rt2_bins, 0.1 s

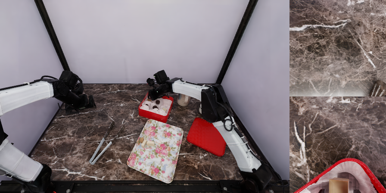R 534 -32 49, 47 44 -77, 56 -82 -12, 30. L 347 322 123, 39 -19 -90, 13 -96 26, 95. Camera -171 11 658, 76 0 -65, 0 -100 0

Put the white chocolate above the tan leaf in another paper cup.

0 121 129 139 126 126 136 178 128 128 128 128 128 128 0
